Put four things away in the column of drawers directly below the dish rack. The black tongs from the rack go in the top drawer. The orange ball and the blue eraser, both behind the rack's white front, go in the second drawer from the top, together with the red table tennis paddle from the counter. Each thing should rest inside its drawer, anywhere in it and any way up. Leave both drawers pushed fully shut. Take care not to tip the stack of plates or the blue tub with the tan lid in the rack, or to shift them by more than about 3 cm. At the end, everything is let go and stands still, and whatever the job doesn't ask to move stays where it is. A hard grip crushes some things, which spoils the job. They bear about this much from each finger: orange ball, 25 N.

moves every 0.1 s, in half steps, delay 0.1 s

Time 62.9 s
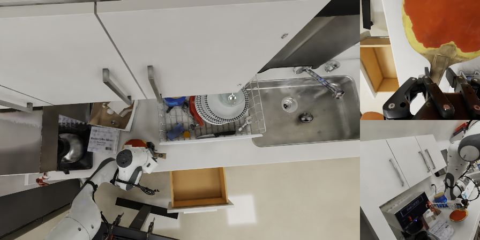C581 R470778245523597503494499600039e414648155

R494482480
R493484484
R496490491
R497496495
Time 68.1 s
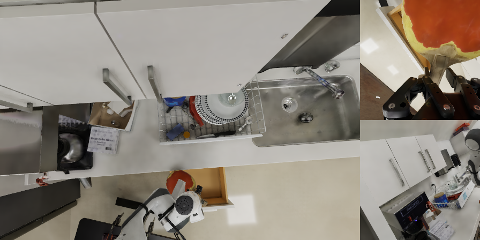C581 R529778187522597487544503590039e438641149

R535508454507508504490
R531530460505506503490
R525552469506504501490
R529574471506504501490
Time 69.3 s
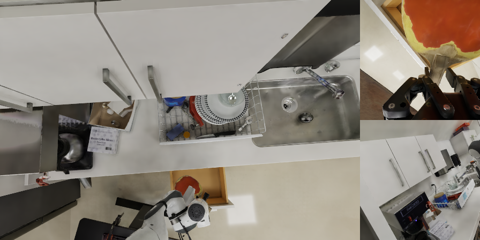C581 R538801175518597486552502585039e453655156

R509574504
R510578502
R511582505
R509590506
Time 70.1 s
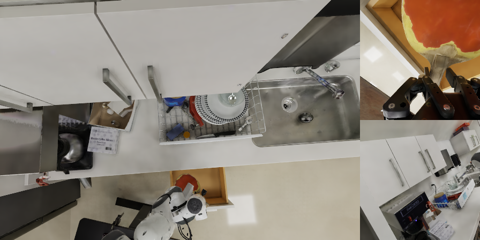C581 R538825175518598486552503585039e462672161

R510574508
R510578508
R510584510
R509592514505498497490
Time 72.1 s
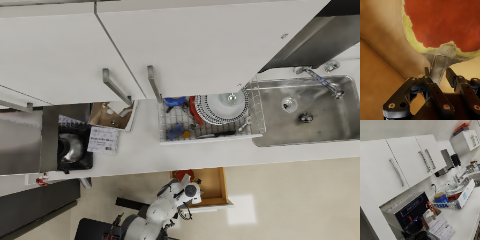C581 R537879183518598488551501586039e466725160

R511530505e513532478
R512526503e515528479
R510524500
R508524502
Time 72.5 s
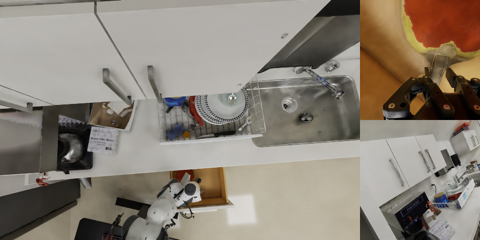C581 R537883184519597488551501586039e467729158

R503524503
R501520504
R502514502
R504508501
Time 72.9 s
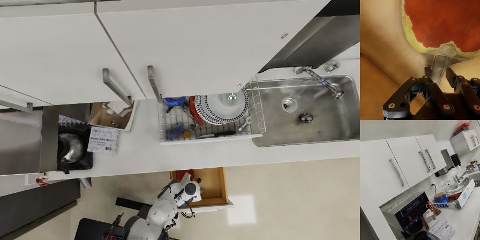C581 R538885184519598488551500586039e467732156

R504506499
R502504498
R502504498
R503504497
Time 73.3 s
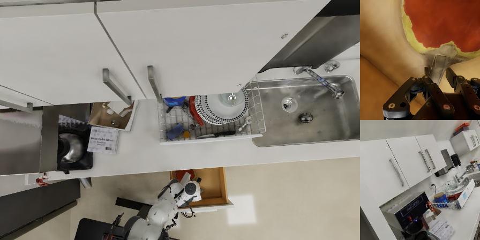C581 R538886185519598488551500586039e467733156

R503504497
R502504498
hold
hold
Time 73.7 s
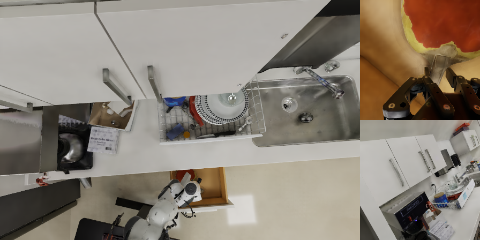C581 R538886184519598488551500586039e467733155

hold
hold
R498498500500500500518
R498498500500500500517
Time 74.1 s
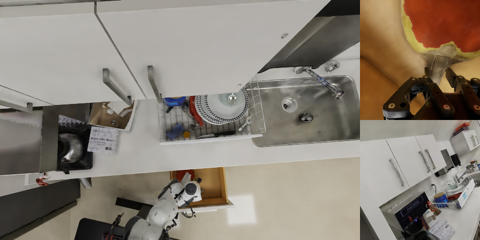C581 R538887184519598488551500586039e468733155

R499468496500500500517
R500438492500500500511
R499392484
R493354476
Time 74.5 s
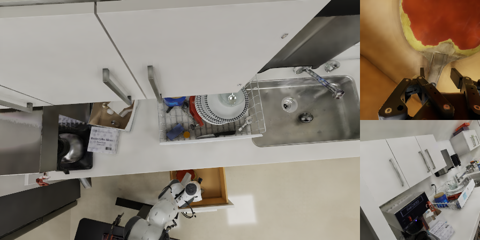C581 R540884184520597489552499586056e468730156

R484326468
R474360470497498505500
R463354463497498505500
R459348460497496505500
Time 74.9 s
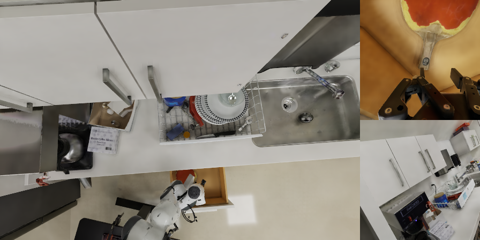C581 R544866184521597489552498585056e470713161

R462332457497492503500
R461366463497494503500
R461356465497490503500
R463348463495486503500
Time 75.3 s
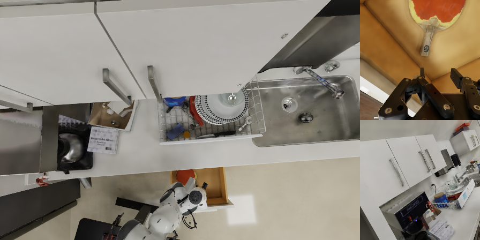C581 R543848181520597490551498586056e470694162

R465332464495478503500
R466366466495482503500e475360474
R464358468495480503500
R462352467495474505528
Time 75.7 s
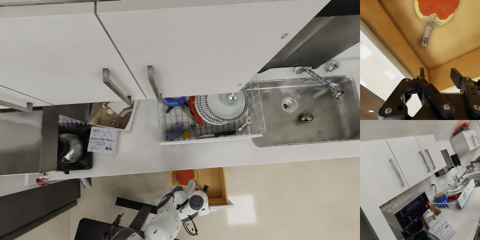C581 R543830181521597491544499590056e468677159

R464336468495470505528
R462322469495466505526
R457364470494474507517
R453364471496474507508
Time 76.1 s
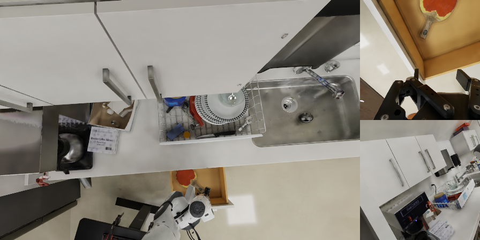C581 R545810180523597493532500595080e465661154

R450362477496470507500
R453346482494466507500
R443336500496462507500
R431334516496458509500
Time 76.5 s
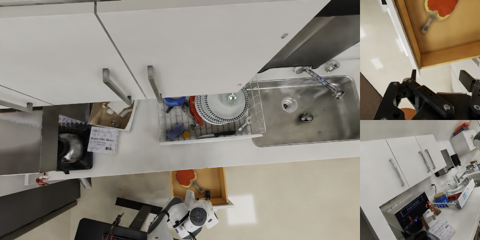C581 R545790180524597494518502598084e459647145

R415350541498456510500
R405368559498456510500
R404404565498462510500
R408434564498468508500
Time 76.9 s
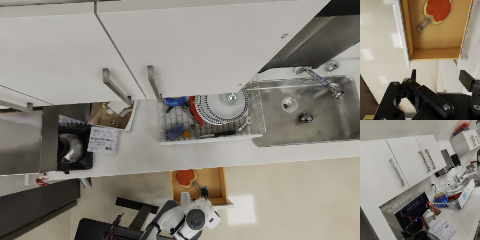C581 R539768189524597497497503600084e451634135

R419456560496472507500
R438474542497480505500
R443482547497480505500
R441486557497480505500
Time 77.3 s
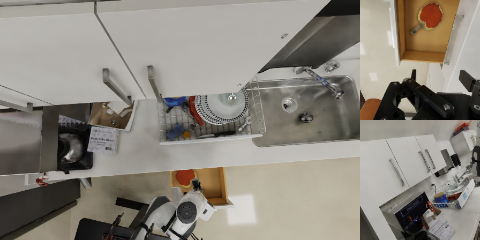C581 R530760200523597500486503599084e446631132

R434486568497480505500
R443490555497482505500
R444494559495482503500
R446496562495482503500
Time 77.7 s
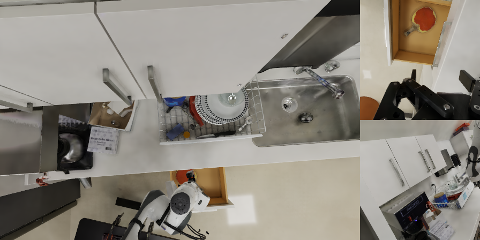C581 R524757209522597502478503597084e444631133

R443498572495480503500
R452502559495484503500
R451502563495484503500
R449502567495482505500
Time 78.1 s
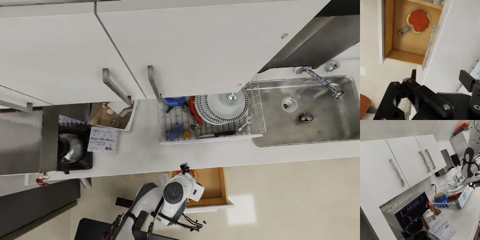C581 R518756219522597503471504596084e443632135

R443500576495480505500
R450502561495484505500
R449502565495484505500
R446502570497482505500
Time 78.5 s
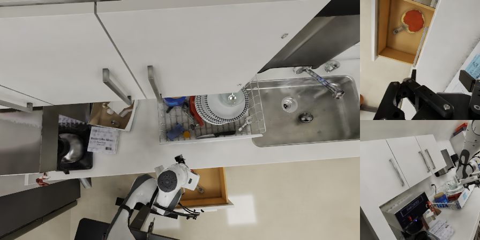C581 R512754229522597503464505593084e442634139

R440502579497480505500
R447504564497484505500
R446506568497484505500
R445506574497484505500
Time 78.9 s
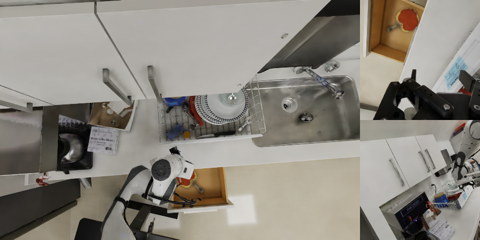C581 R508753239522597505458505591084e441637142

R441504583496482507500
R448506569496484507500
R451508573497484505500
R454512580497482505500
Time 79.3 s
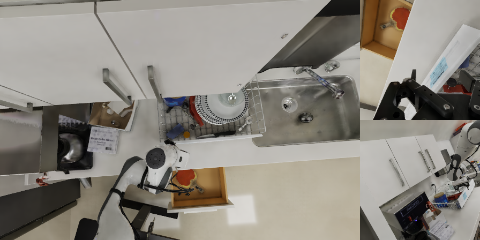C581 R502752250521598506452506587084e440641148

R450514589497480505500
R455514574497484505500
R460520579496484507500
R468524579496484507500
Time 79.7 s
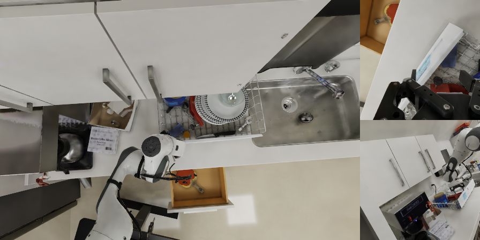C581 R498752261521598506446506584084e440647153

R470524580496484507500
R474526572497484505500
R475524560499486506500
R477522550499488506500
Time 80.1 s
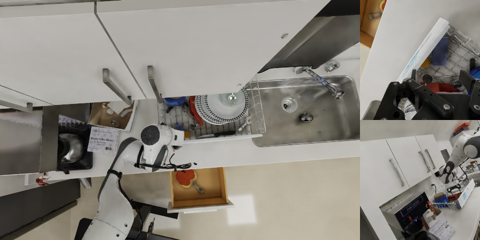C581 R496753270521598506441507581084e441654159

R476518544498490508500
R475514538498490508500
R474512533498490508500
R473514531498490508500
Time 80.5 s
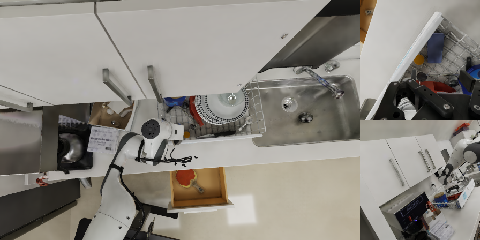C581 R496755275521598507439508579084e442659162

R473514529498492508500
R473514529498492508500
R472514527498492508500
R473512521498492508500
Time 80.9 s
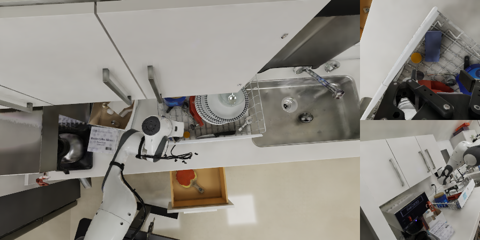C581 R496755278521598507438508578084e443663164

R472512514498492508500
R473510511500494508500
R472510508500494508500
R472508506500494508500
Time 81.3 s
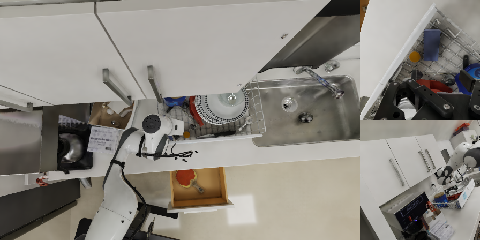C581 R496756280520598507437508578084e443665165

R476506505499494506500
R483504502
R491502502
hold
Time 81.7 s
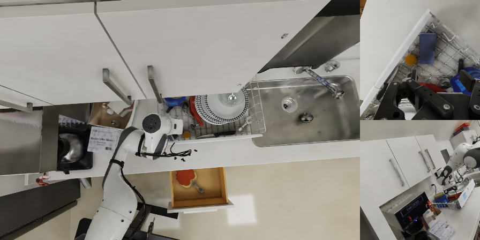C581 R493757281517598507435506576084e443665165

hold
hold
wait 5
R514524503
R525548507
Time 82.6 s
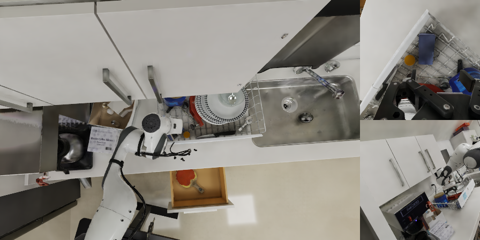C581 R493757281517598507435506576084e443666165

R532574513
R537592520504500501500
R532572521
R526566522506498501500
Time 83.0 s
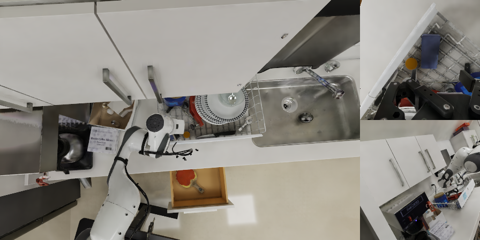C581 R496766280517598505435507576084e444672167

R518560522508498502500
R512564521508498502500
R508574520508500502500
R506576518508500502500
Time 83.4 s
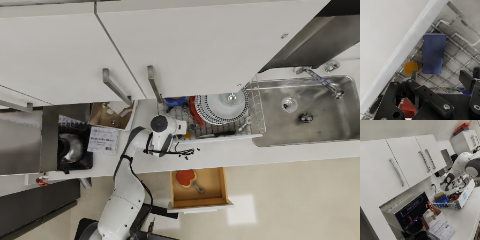C581 R498776281517598505435508576084e446679169

R504576517508500502500
R504562517508500502500
R504550517508500502500
R504534517508500502500
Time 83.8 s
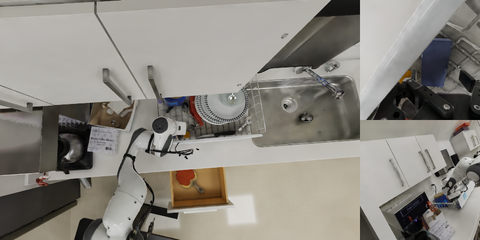C581 R498787281517598505435508575084e447686171

R504522517508502502500
R505512515508502502500
R505506515508502502500
R505502513508502502460
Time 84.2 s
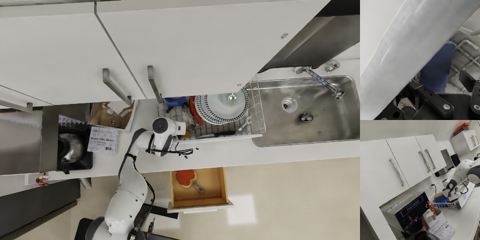C581 R498791282518598505434508575084e447689171

R505502513507502504460
R506502511507502504460
R506502511507502504460
R504502509506502501460
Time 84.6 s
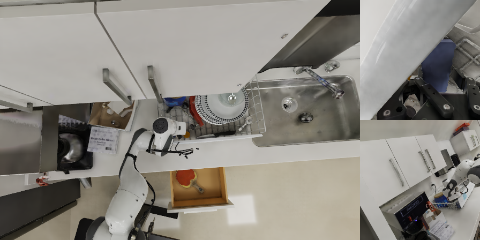C581 R498791282517598506434507575059e447689171

R503502507504502501460
R499502504502500500460
R498502502500500500460
R498502502500500500460
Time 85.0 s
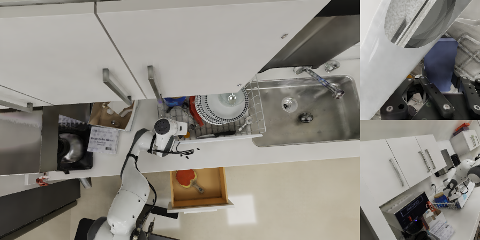C581 R499791283516598508435504576050e448689171

hold
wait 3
R503480503
R506460510
R507420508
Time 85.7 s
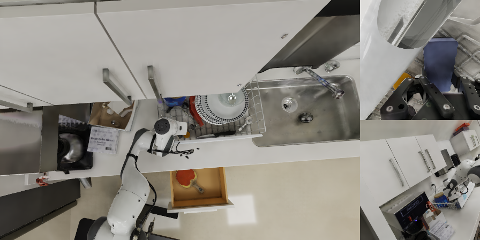C581 R499790284516598509435504576050e448689171

R505386503
R504354493
R501332484494500501490
R502324470492500500490
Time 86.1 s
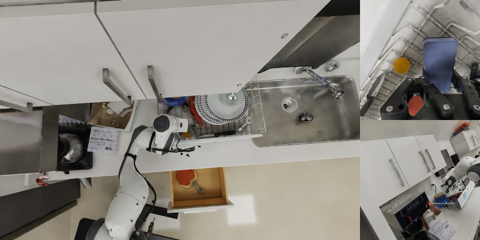C581 R499777288516598511435502576050e448685170

R503328458492500500490
R506366436490498498490
R509404414490498498490
R504448417488498499490
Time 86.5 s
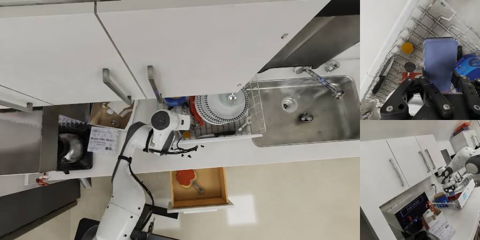C581 R501754287516598512436501577050e448674167

R497474428490498500490
R495488446492496498490
R495492458493496496490
R495492466495496497490
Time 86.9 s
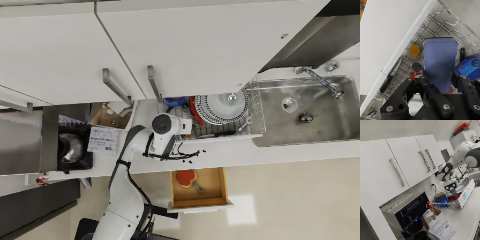C581 R501750282515598510436502577049e447666164

R498488471495496497490
R498490471494498499490
R500498473
R499512475
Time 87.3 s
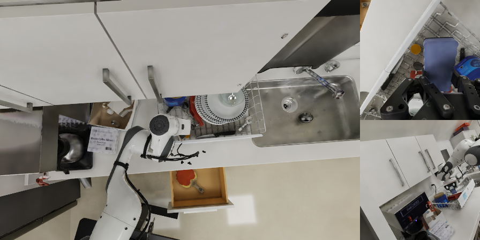C581 R501747280517598510435503576049e446663163

R498518481
R498518489
R498510498
R499502504
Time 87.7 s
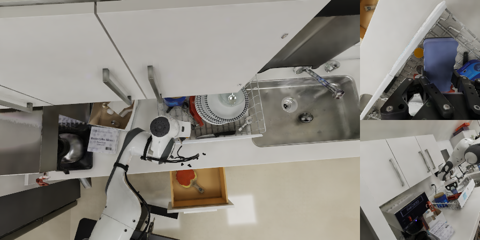C581 R501748277516598508435505576049e446661162

R501498506
R501498506
R503498507
R503498507
R503498505
R503500505
R502502502
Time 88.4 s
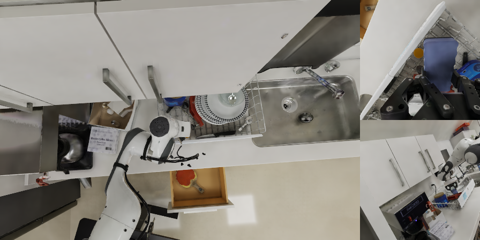C581 R500748277516598508435505576049e446661162

R502502502
R502504502
R502504502
R502504502
